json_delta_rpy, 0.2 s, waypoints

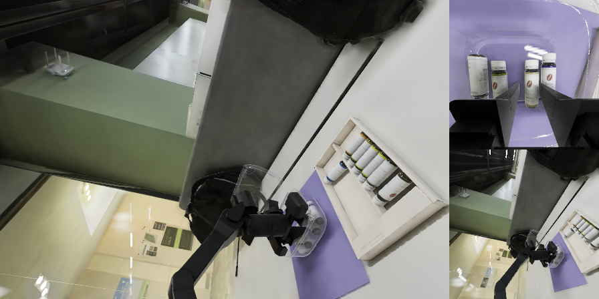R 541 77 25, 23 -2 -97, 24 -97 8, 33. Camera 195 -382 390, 78 61 -13, 5 -28 -96

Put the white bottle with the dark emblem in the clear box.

{"arm": {"position": {"x": -1.3, "y": -0.8, "z": 8.6}, "rotation": {"roll": 0.0, "pitch": 0.2, "yaw": -0.1}, "grip": 0.40}}
